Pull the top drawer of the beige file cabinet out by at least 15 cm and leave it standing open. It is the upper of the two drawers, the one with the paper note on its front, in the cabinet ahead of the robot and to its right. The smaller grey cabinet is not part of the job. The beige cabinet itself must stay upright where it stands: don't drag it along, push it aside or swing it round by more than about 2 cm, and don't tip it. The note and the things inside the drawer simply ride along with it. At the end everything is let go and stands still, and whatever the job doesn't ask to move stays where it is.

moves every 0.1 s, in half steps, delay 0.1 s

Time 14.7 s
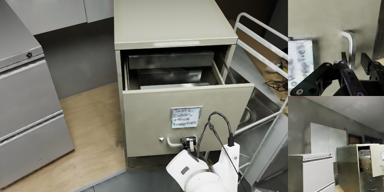C545 R526668364492550586506586450029e518692204

R503498505
R505498504
R508490489501502502511
R508480473501502502511
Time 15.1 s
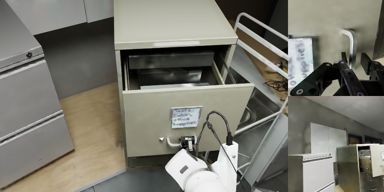C545 R525668365492551586506586450031e518692204

R512466452501502502540
R512458431500502500540e449528474
R512458422499502498540e438528471
R513464421500502496534
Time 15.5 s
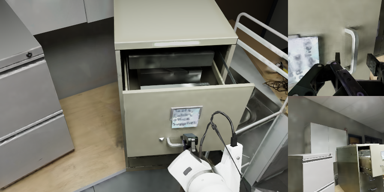C545 R526663360490550586504587450057e516693203

R513480440500504496526
R505492460500502496517e466518485
R500498475499500498509e479514491
R497502483
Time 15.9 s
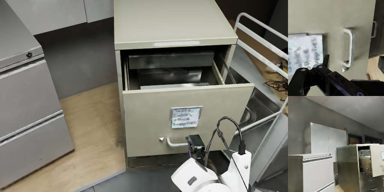C545 R527660354492549587504587451083e510695201

R498504485
R500504484
R501502486
R502500487
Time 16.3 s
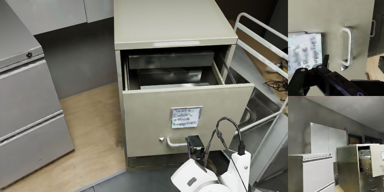C545 R527661353492550586504586450083e510695200

R502500492
hold
hold
hold
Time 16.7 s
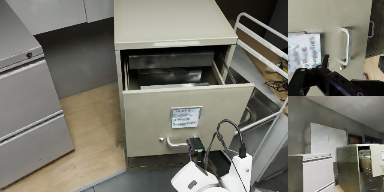C545 R528660352492550586504586450083e508696200

hold
hold
hold
hold
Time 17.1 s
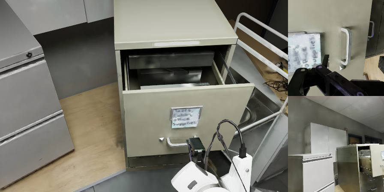C545 R528660352492550586504586450083e508696200

hold
hold
hold
hold
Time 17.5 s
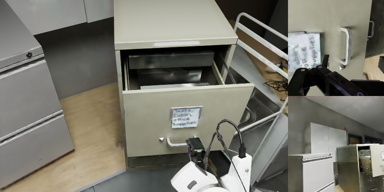C545 R527661352492550586504586450083e508696200

hold
hold
hold
hold
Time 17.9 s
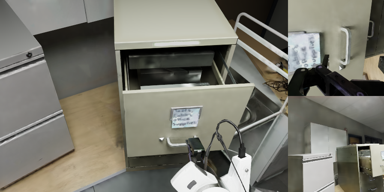C545 R527661352492550586504586450083e508696200

done
